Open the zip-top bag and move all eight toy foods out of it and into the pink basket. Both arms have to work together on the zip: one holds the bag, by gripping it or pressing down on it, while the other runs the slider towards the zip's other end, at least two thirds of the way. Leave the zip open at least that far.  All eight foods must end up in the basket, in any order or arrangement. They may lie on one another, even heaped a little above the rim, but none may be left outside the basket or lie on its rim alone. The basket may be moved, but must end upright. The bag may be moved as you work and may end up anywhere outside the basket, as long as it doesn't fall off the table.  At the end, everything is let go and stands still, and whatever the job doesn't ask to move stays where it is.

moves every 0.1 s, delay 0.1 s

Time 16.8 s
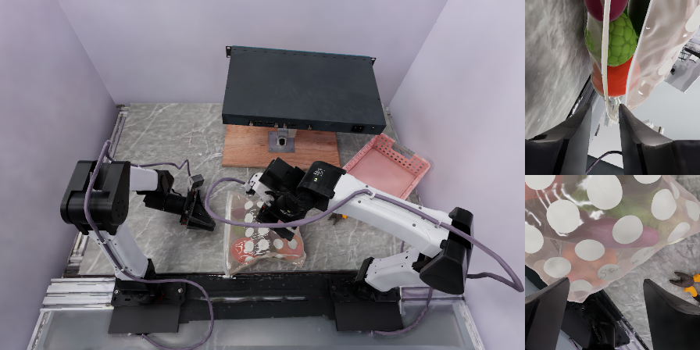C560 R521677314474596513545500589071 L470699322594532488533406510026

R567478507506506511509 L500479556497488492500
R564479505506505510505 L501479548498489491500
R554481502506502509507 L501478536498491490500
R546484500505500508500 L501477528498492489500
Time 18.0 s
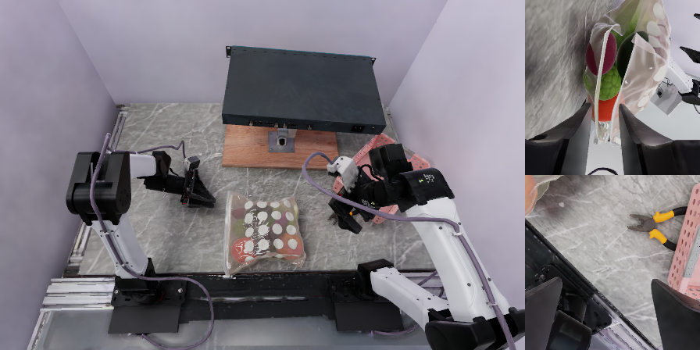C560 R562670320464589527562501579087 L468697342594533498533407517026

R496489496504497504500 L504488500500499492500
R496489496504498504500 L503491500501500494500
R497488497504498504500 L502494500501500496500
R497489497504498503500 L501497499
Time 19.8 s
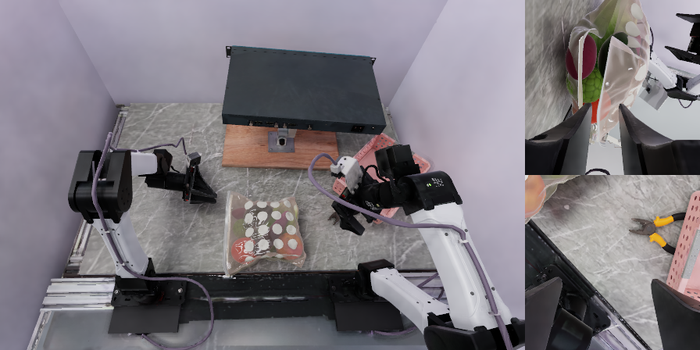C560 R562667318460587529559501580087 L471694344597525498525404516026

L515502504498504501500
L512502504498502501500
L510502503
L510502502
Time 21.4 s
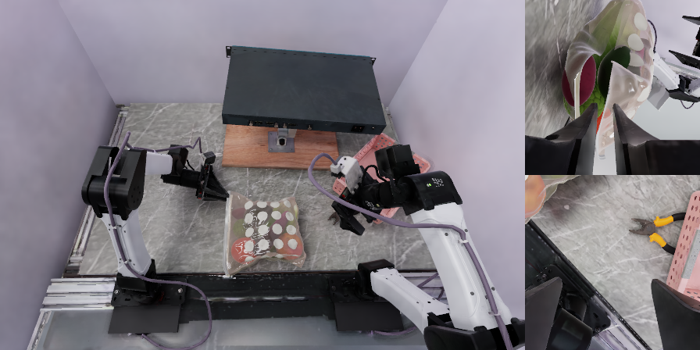C560 R562667318460587529559501580087 L479696346597525492526405517014

L500499501501500501495
hold
hold
hold
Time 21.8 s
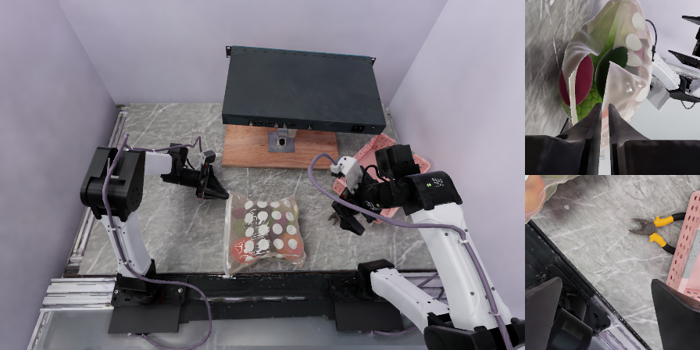C560 R562667318460587529559501580087 L480695346596526492527405516007

L500501500500500500493
L500500500500500500493
hold
hold
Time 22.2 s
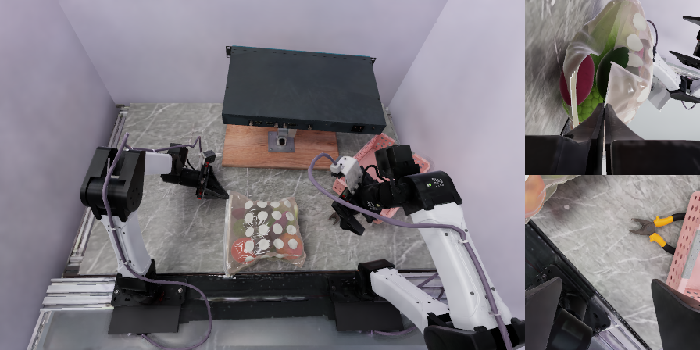C560 R562667318460587529559501580087 L479696346596526492527405516002

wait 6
L496496498500497502499
L492492496500493504499
L485486493499488508499
L480482490498483511499
L478481491497480513499
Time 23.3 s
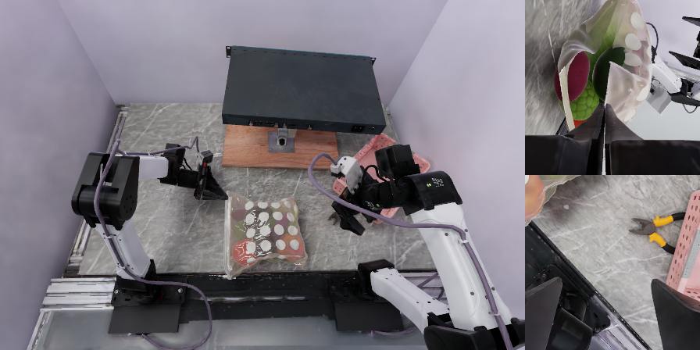C560 R562667319460587529559501580087 L478692343596529497530406516001

L477484492496478514499
L479486493495477514499
L480488493494477514499
L481487493493475515499
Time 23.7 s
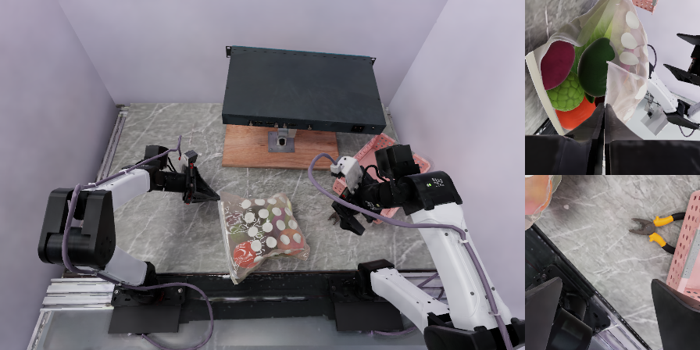C560 R562667319460587529559501580087 L473683338590540514537410522001

L481486493492474515499
L483486492490473515499
L484487492488472515499
L487489492486472515499
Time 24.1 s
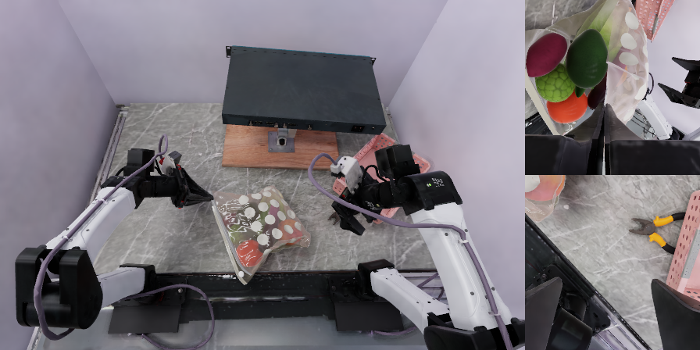C560 R562667319460587529559501580087 L469675335579552532543416532001

L489489492485472514500
L491486495485472514499
L491485497485471514499
L491485501485470514499
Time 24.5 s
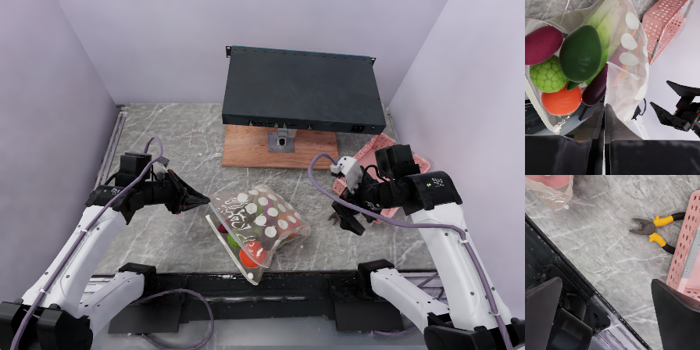C560 R562667319460587529559501580087 L468669330564565541544425549001

L490486502484469514499
L490487503484468513499
L490488504483467512499
L490490505482467511499
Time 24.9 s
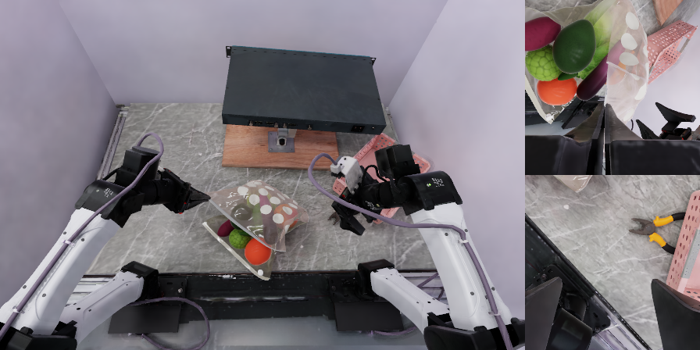C560 R562667319460587529559501580087 L469662328549574546541434563001

L491490506482467511499
L491491507483469510499
L491493507483471509499
L490497506485475508499
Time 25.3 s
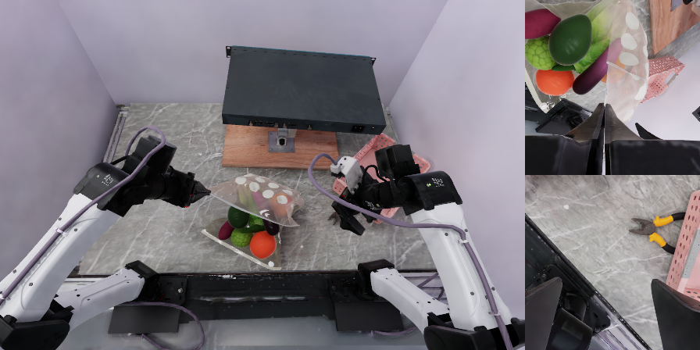C560 R562667319460587529559501580087 L469655328530585544527448581001

L490499503488479507499
L490503501491485506499
L491506501494489505499
L498502507496495505499
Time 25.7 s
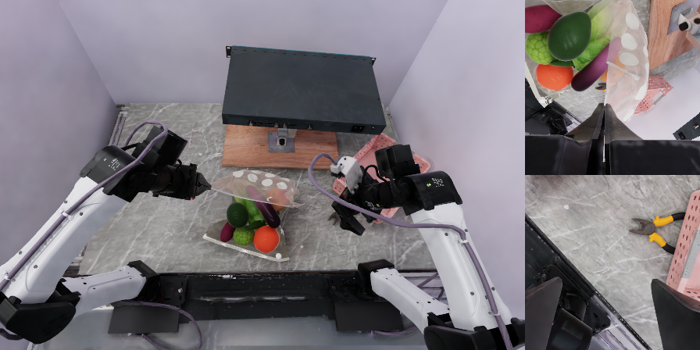C560 R562667319460587529559501580087 L469652329521589540515456589001

L506497514498499506499
L515490525500501506514
L522485534503502505507
L526484542506502504508
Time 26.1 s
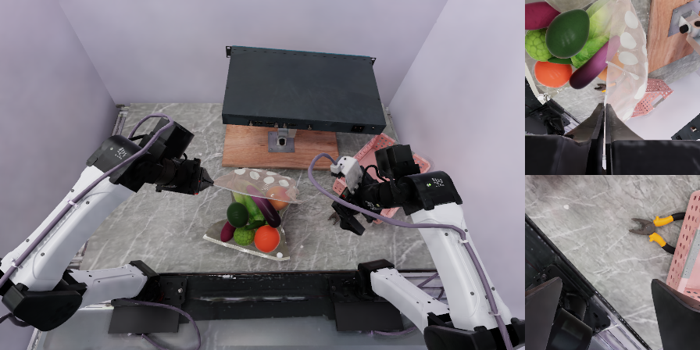C560 R562667319460587529559501580087 L472650332519590538515459590006

L525486545506502505500
L524489547507502505506
L524491548507502505500
L522496544507501505507
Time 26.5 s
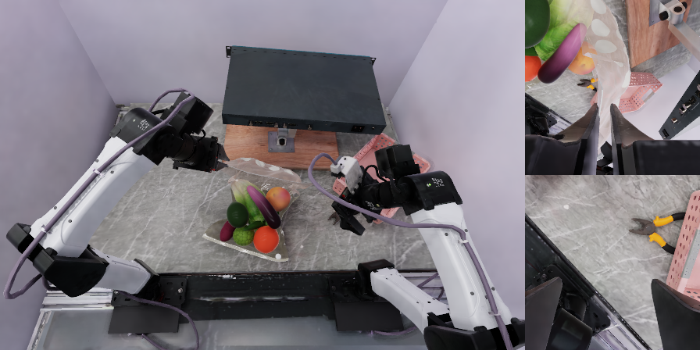C560 R562667319460587529559501580087 L480645342520589541517456588010

L520498542507502505505
L517498538507501504506
L516497537507501504500
L510491528506501503505
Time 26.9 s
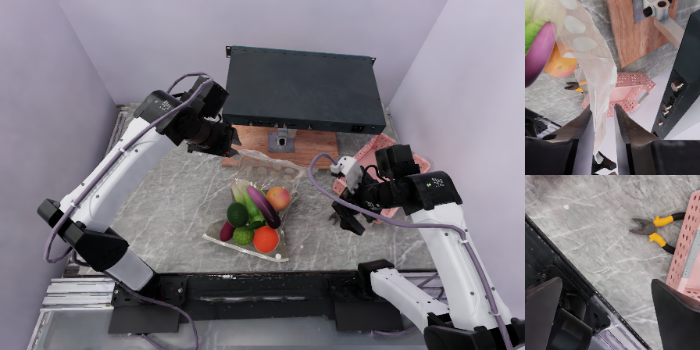C560 R562667319460587529559501580087 L488643354520588544520453586018

L505485520505500503500
L496482508504501505510
L488482500503502506509
L474493489504506510518
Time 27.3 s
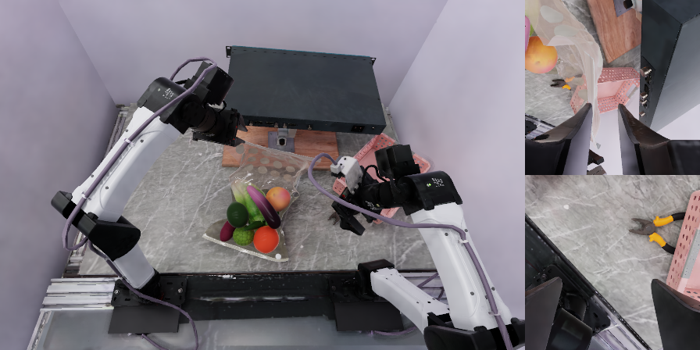C560 R562667319460587529559501580087 L491637358522585548520448583024

L462503481505510513512
L447508471508515516520
L436504465512518516512
L434502467515520515523
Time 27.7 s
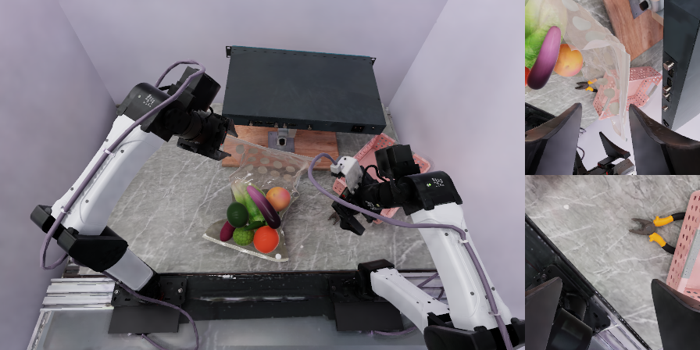C560 R562667319460587529559501580087 L481636349519586547534449579049

L437505470515522515515
L446512477514522515525
L452518483512523515515
L459520487511523515516
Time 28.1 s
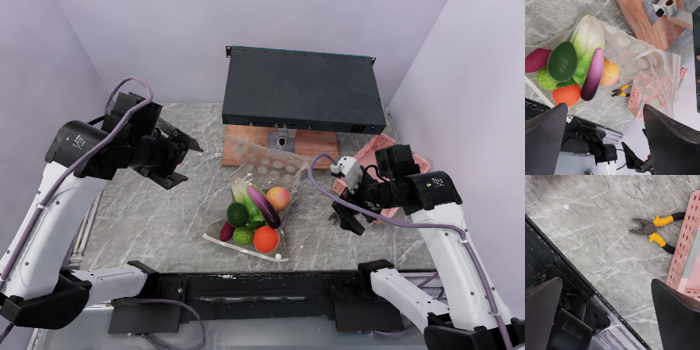C560 R562667319460587529559501580087 L463635337519582555549444567072

L462519490511523514507
L466518493511523513505
L467518494510523513500
L470518496510522512500
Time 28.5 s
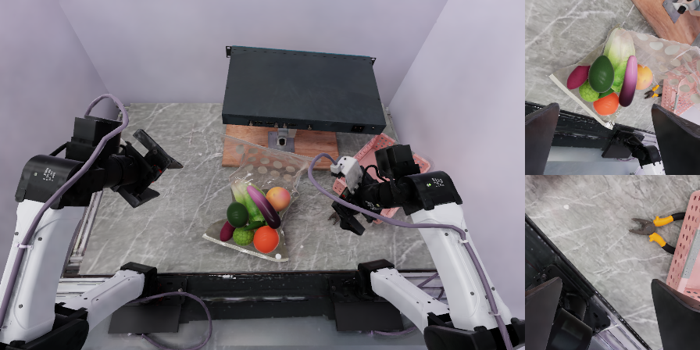C560 R562667319460587529559501580087 L447641329519579559567446551087

L472518497509522512500
L474518497509521511500
L475517497509521510500
L477516498508520509500
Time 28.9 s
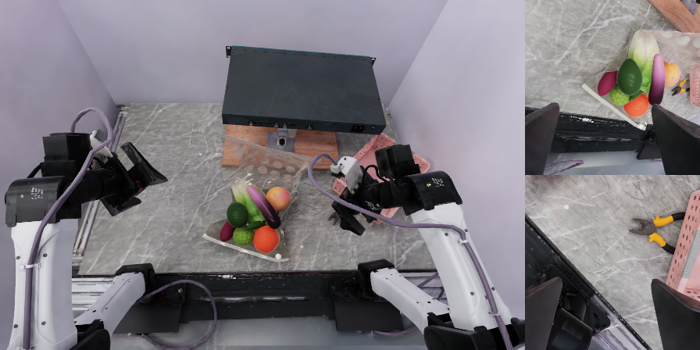C560 R562667319460587529559501580087 L437646325520576561578450537087

L478515498508520508500
L483513498506518507500
L486513497504516506500
L492512498503514504500
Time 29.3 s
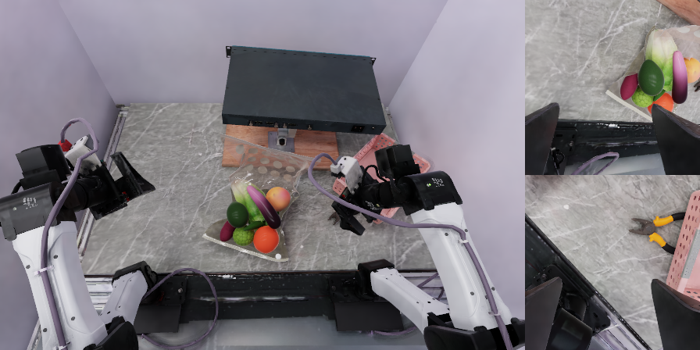C560 R562667319460587529559501580087 L430648322521573565585454524087

L494510500502511502500
L496509501501509501500
L496508501501507500500
L497508502500505500500
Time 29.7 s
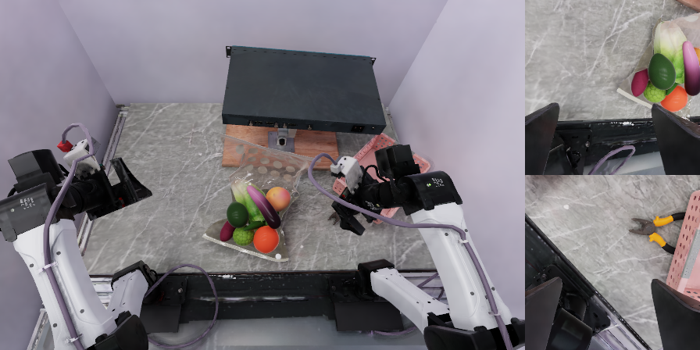C560 R562667319460587529559501580087 L428650321524572565589457516087

L497507503499503499500
L499507503499502498500
L499506504499502498500
L499506504499501498500
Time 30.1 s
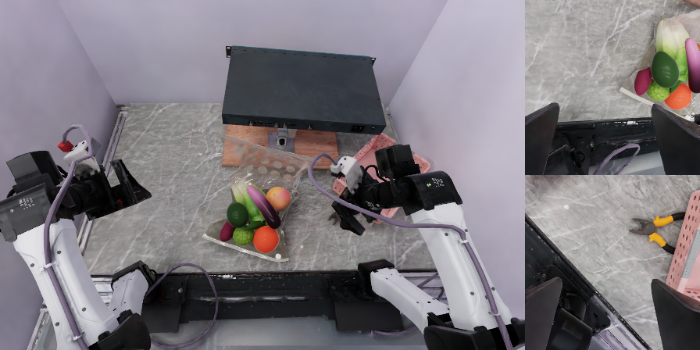C560 R562667319460587529559501580087 L428650321524572565590458513087

L498506504
L498505504
L498503504
L498501504
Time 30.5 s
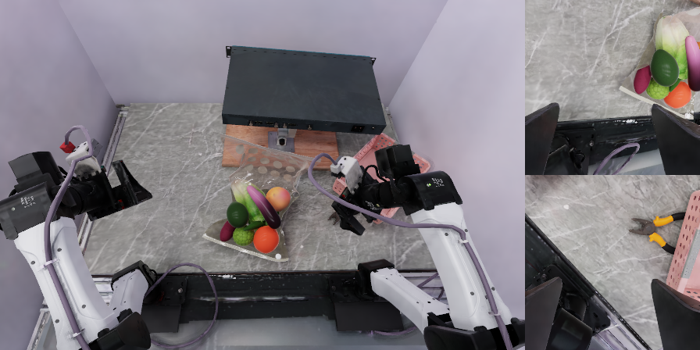C560 R562667319460587529559501580087 L428651321526572564589457513087

L498499503
L498499502
hold
hold
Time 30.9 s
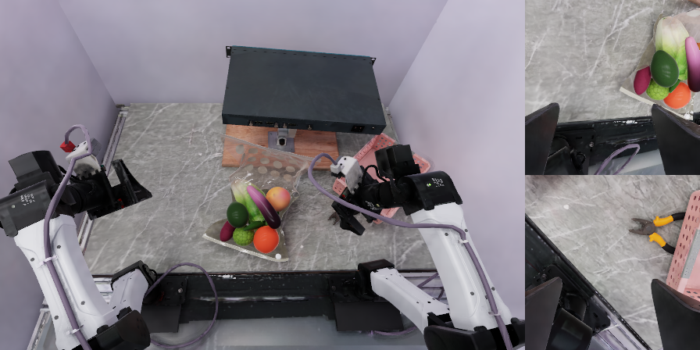C560 R562667319460587529559501580087 L428652322526572564589456513087

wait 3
R494500500
R488499499501501500500
R477507501502501500500
R467516503504502500500
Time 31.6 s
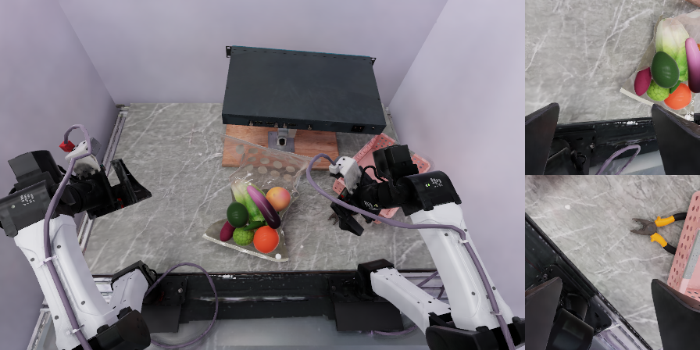C560 R560667318460587528559501581087 L427652322526572565589456512087

R456529508506505501488
R450538513508509501488
R442535519512513502477
R436528523515517504485
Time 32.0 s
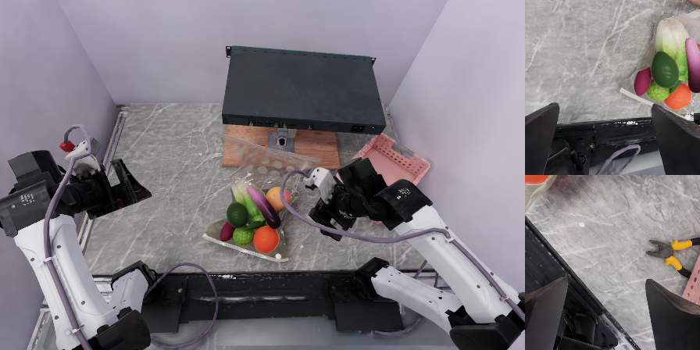C560 R547676316461588528554497584074 L427652322526572565589456512087

R437514518517519505489
R441504512518520506500
R453496504517520507500
R461492500515519507500
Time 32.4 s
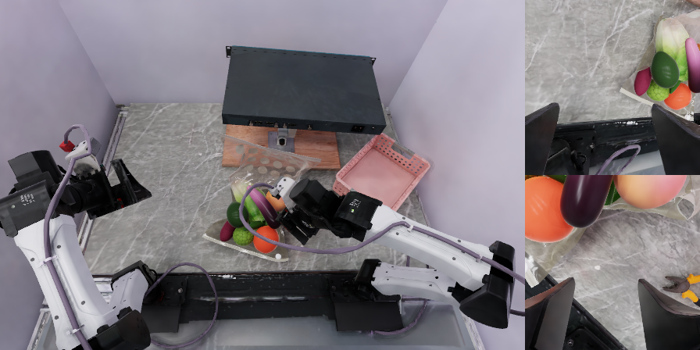C560 R529684317464584540559488580061 L427652322526572565589456512087

R472495504512516507500
R478499509510514507500
R487499512508511506500
R492498510506508504500
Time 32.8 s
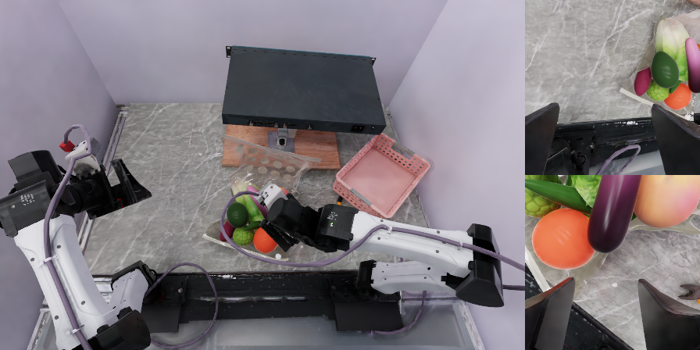C560 R520685315467580550567483572061 L427652322526572565589456512087

R496498507505505503500
R497498505504504502500
R497499504504503502500
R498499503503502502500
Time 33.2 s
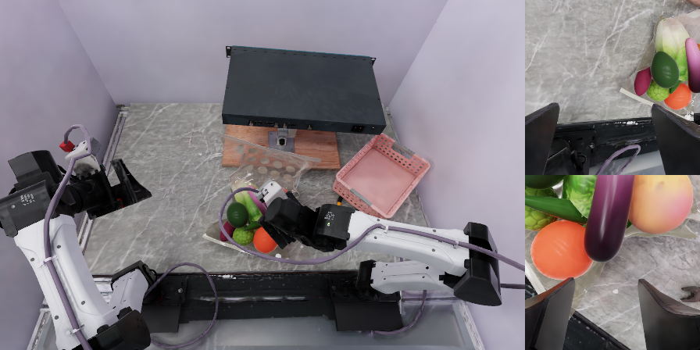C560 R519684317467578553570483569061 L427652322526572565589456512087

R498499502503502501500
R500501501
R501502500
R502503500
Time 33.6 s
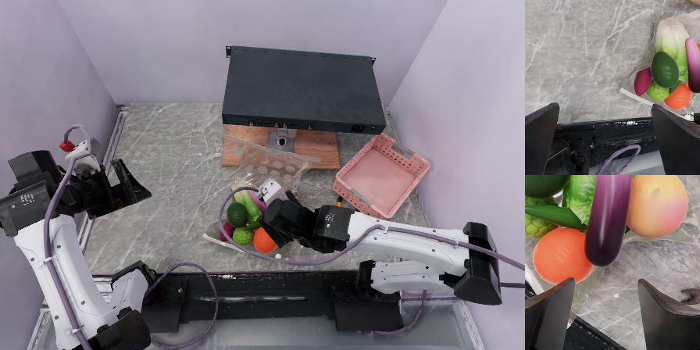C560 R518683318467576556572482567061 L427652322526572565589456512087

R503503500
R502503499
R501502500
R501501500
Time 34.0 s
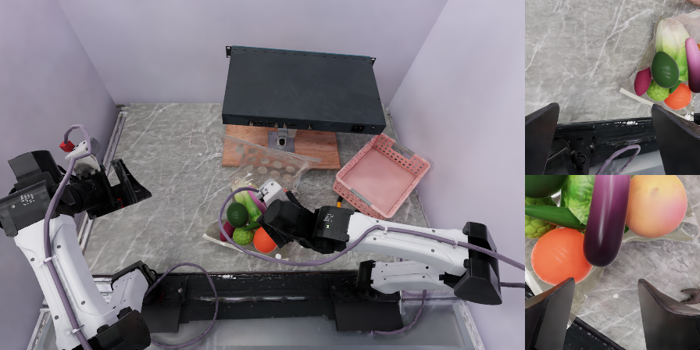C560 R519684318467576556572482567061 L427652322526572565589456512087

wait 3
R496506504
R491512508
R487518513
R485521516
R484519518
R482518518500497503500
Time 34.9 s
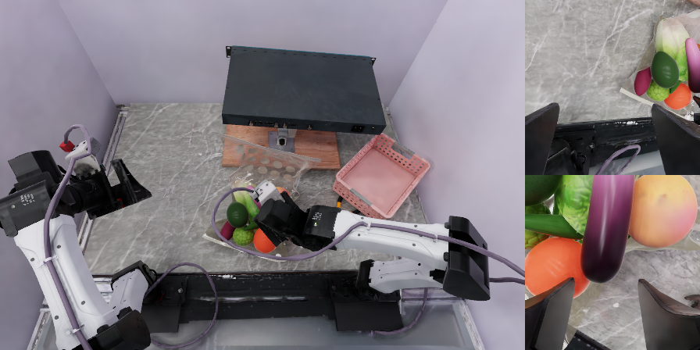C560 R517690321471577556573480566061 L427652322526572565589456512087

R483514515500497504500
R486515511499496503500
R490512504498496502500
R492509499497495501500
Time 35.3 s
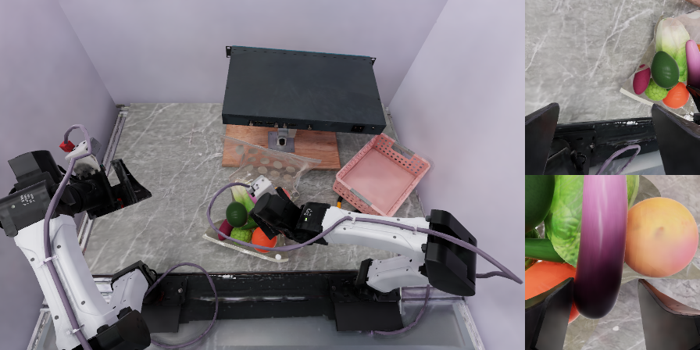C560 R513694327470575559574480564061 L427652322526572565589456512087

R495505496497496501460
R497505495497496500460
R498504496497497500460
R498503496497497500460
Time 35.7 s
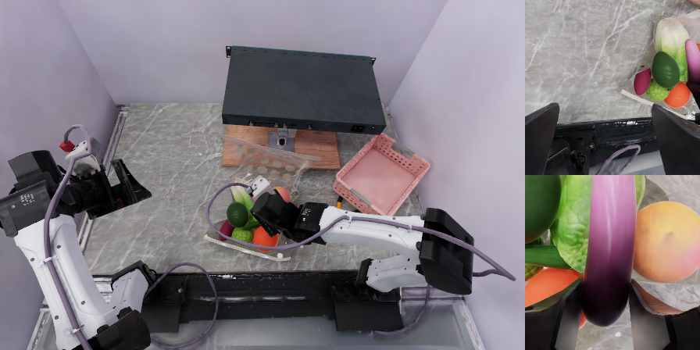C560 R512695327468575558573481565041 L427652322526572565589456512087

R498503497498497500460
R498503497498498500460
R500493496
R501484495
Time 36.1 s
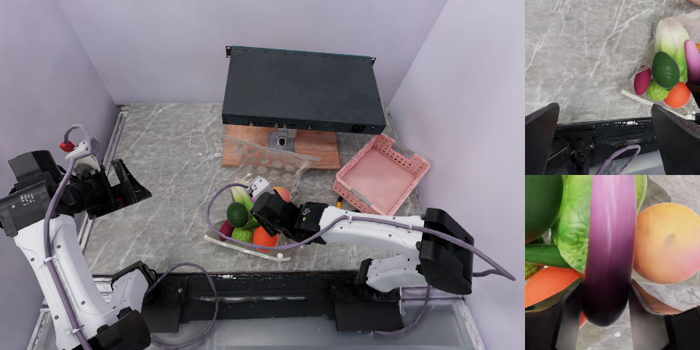C560 R512695327468575557572481566041 L427652322526572565589456512087

R502473495
R502462494
R502452495
R502444497502501502490
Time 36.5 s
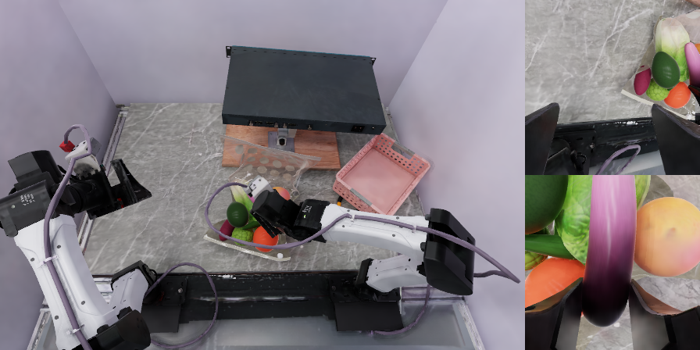C560 R513692325468578554571482568041 L427652322526572565589456512087

R503449498502501502490
R504457498502501502490
R504471497
R504479498
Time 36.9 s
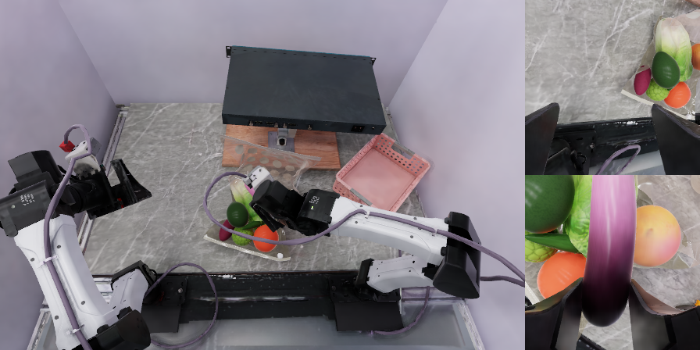C560 R512681325467578553571483569041 L427652322526572565589456512087

R502482499503502502490
R499481501503502503490
R498480502504502504490
R497479503504502504490
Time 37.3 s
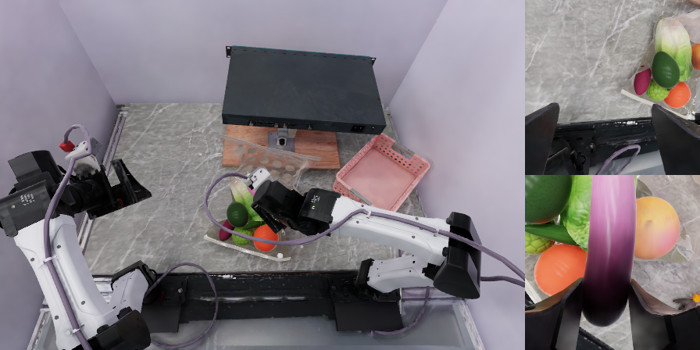C560 R514682324469580552570482569041 L427652322526572565589456512087

R497481503504502504490
R499487503503502503490
R502495503502502501490
R503500502
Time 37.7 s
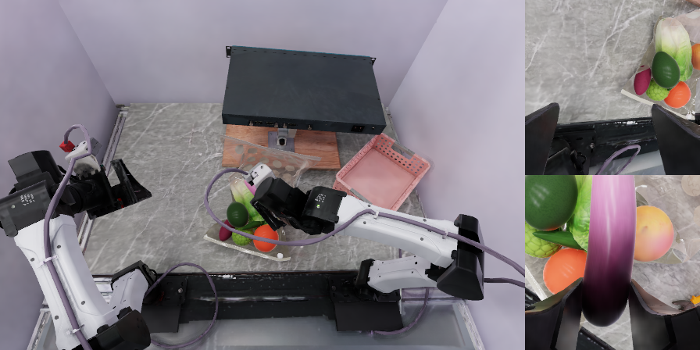C560 R512676324466577554571483569041 L427652322526572565589456512087

R502502501
R501502501
R500502500
R500502500
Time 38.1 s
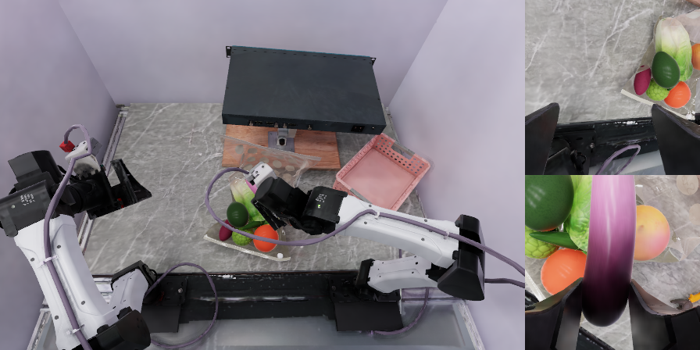C560 R513676325467576555572482567041 L427652322526572565589456512087

R500502500
R500502500
R500502500
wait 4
R503494497499500499490
R507487493497501499490
R521478484494502497490
R533469476491503496490
R555470471487507496490
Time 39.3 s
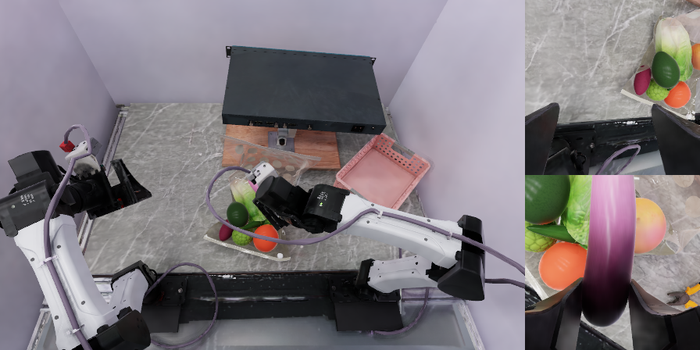C560 R516673323470578554572482567041 L427652322526572565589456512087

R572475467483511496490
R584487472481516498490
R589495479480520500490
R578502485481520503490
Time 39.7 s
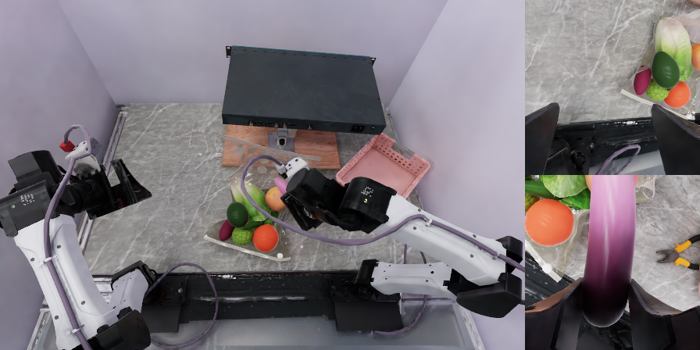C560 R535664317475584549580489559041 L427652322526572565589456512087

R566508487481517505490
R550514489482512505490
R539515492484508506490
R530513495487505509490
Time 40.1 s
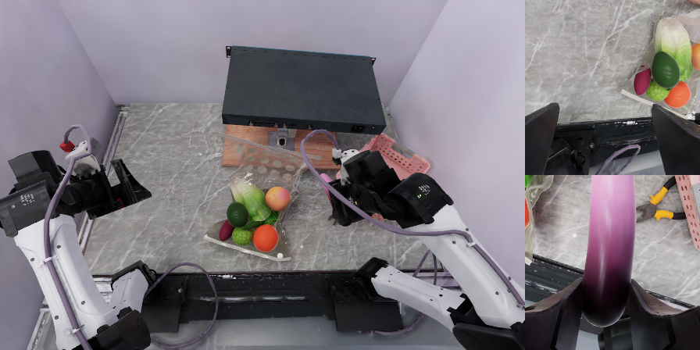C560 R557663318483588545594501534041 L427652322526572565589456512087

R526511497489504511490
R525510501491505513490
R524510504493505514490
R526512511494508515490
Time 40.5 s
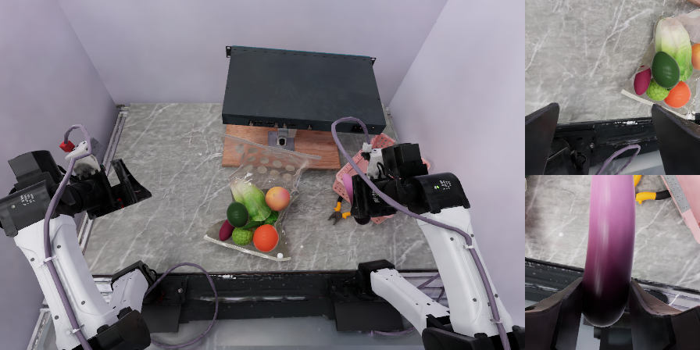C560 R570665320484590541598510516041 L427652322526572565589456512087

R528513516496510517490
R534515529498515518490
R538516540502519519490
R539515555507522517490
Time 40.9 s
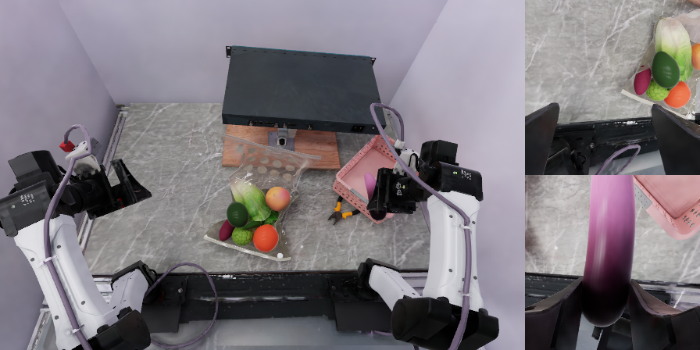C560 R583669325482590540597523493041 L427652322526572565589456512087

R539514565511525515490
R533512575514527512490
R530512583515530511490
R521510587516530510490
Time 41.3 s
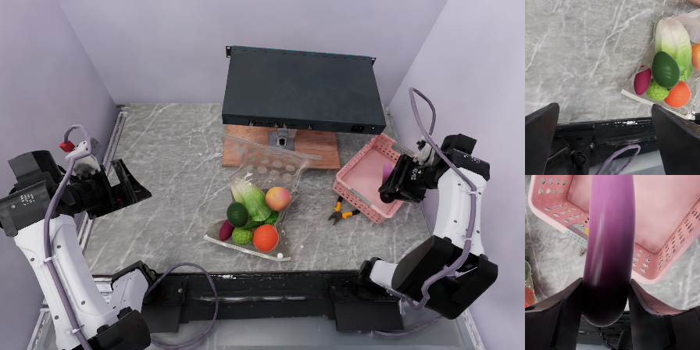C560 R596676341484587547589534469041 L427652322526572565589456512087

R515509587516529509490
R505513577515524508490
R500517566513520507490
R499526548510514505490
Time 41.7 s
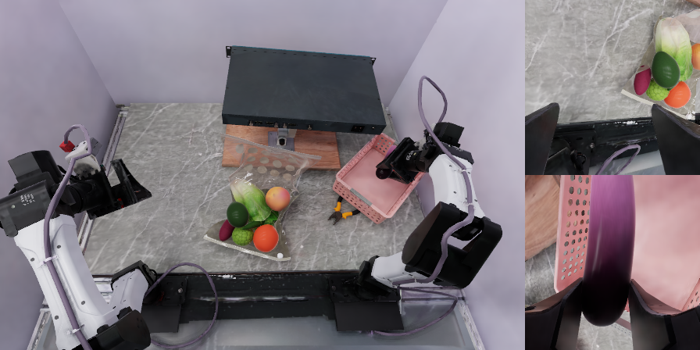C560 R600681361491581558577542452041 L427652322526572565589456512087

R500534535507509504490
R500539526505504502490
R500541523505502501490
R499539522505500500490
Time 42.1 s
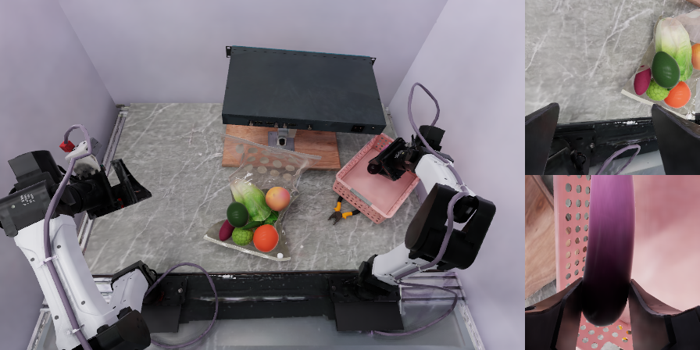C560 R600693372495578562569547445041 L427652322526572565589456512087

R498538521505499500490
R498529519505499500490
R498523516505499500490
R497511512505499500490
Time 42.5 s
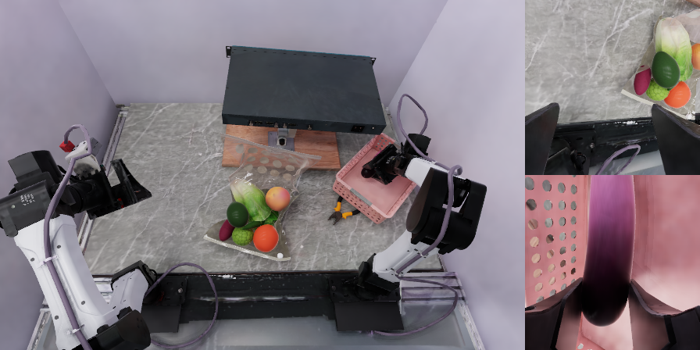C560 R600705376496578562569547445041 L427652322526572565589456512087

R497504509505499500490
R496501506503498501514
R496502503502498501514
R495503502501498502514
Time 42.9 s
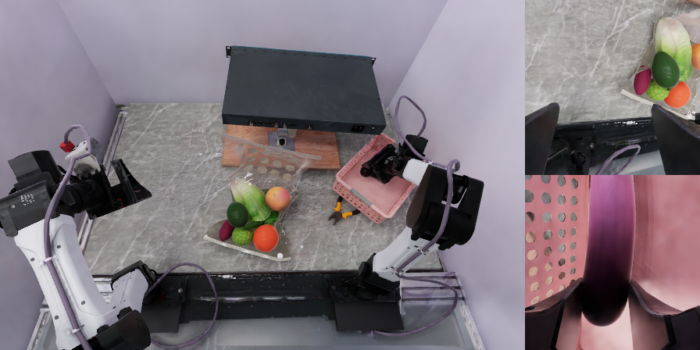C560 R600707379497576564569548446047 L427652322526572565589456512087

R495503502
R495503501
R496503499
R496502499
